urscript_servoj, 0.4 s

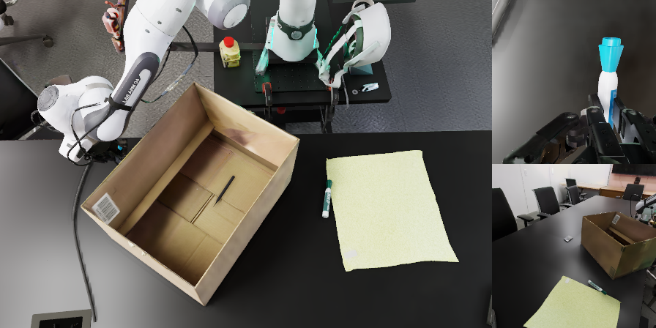R joints -49 63 -10 -66 19 116 -78, 419 -563 57, 0 22 -98, -24 95 21, 16. Camera 1000 -174 1149, -46 0 -89, 2 100 -1
servoj([-0.8500, 1.0973, -0.1820, -1.1594, 0.3344, 2.0322, -1.3687])
rq_move(208)

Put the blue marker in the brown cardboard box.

servoj([-0.8076, 0.9895, -0.2271, -1.1237, 0.2584, 1.8870, -1.2778])
rq_move(255)
